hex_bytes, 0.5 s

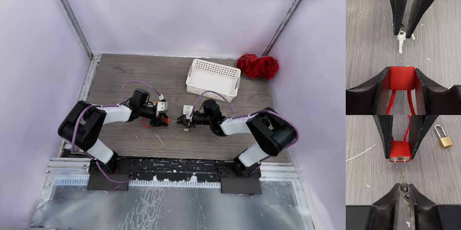R 47 827 417, -93 33 17, 10 -22 97, 15. L -16 835 420, 89 45 -1, 0 -2 -100, 34. Camera 909, 2 88 48, 100 -2 0

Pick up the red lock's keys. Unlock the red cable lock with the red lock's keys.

8507EB878800800800E8C8047FE8067FD80C80DB23
